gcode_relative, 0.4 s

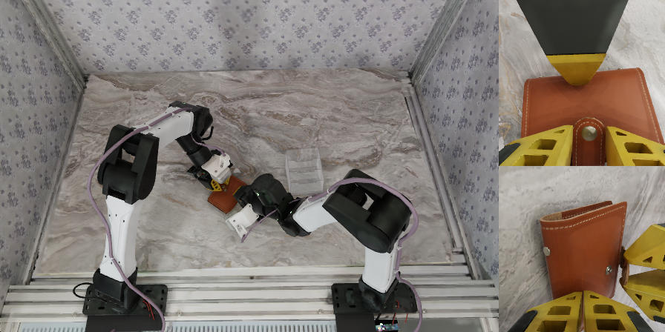R 274 29 30, 49 64 -58, 35 47 81, 0. L 303 77 45, -43 -48 -76, -75 67 0, 20. Camera -166 -7 970, 50 0 -87, 0 -100 -1

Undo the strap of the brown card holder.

T1 G91 G1 X0.0 Y0.1 Z0.5 A-0.4 B0.0 C-0.4 S0.0
T2 G91 G1 X0.0 Y0.3 Z-0.9 A0.3 B-0.3 C0.1 S16.2
